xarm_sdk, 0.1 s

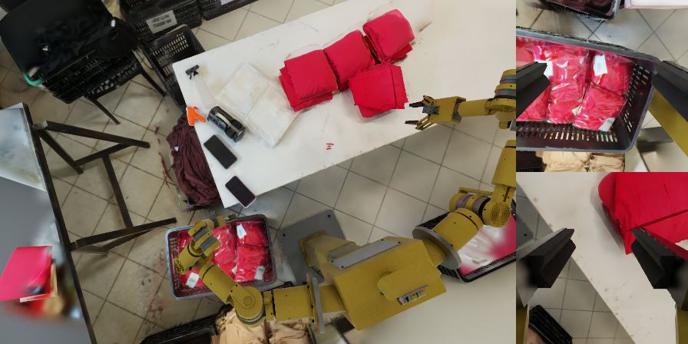R 447 -422 250, 34 8 -94, 80 -54 25, 57. L 347 464 8, 2 -12 -99, -3 -99 12, 91. Camera 281 304 1378, 16 -6 -99, -38 -93 -1
right.set_servo_cartesian([447.4, -422.2, 249.7, 165.2, -14.7, 59.9])
right.set_gripper_position(537)
left.set_servo_cartesian([346.7, 463.6, 7.8, 172.9, -1.4, -1.5])
left.set_gripper_position(850)

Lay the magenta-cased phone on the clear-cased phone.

right.set_gripper_position(558)
left.set_servo_cartesian([367.2, 451.1, 48.3, 171.0, -5.9, 3.4])
